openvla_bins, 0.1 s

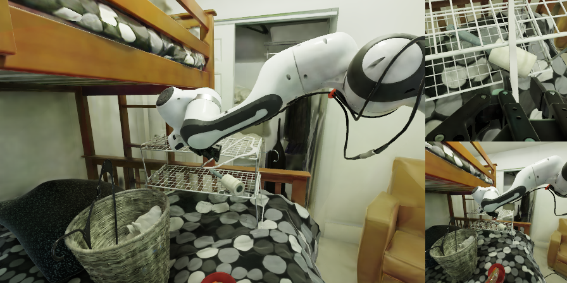R 4 67 817, 40 55 73, 85 6 -52, 28. Camera 590, 0 -98 -22

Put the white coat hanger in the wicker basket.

128 128 128 128 128 127 1
